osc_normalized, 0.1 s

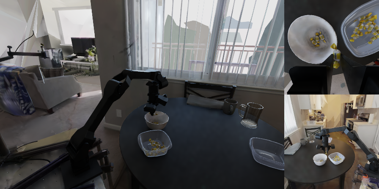R 453 89 151, 1 0 -100, -79 -62 -1, 12. Camera -36 -511 617, 52 75 -41, 83 -56 0

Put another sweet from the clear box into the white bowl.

[0.006, 0.005, -0.015, 0.000, 0.000, 0.000, 0.89]
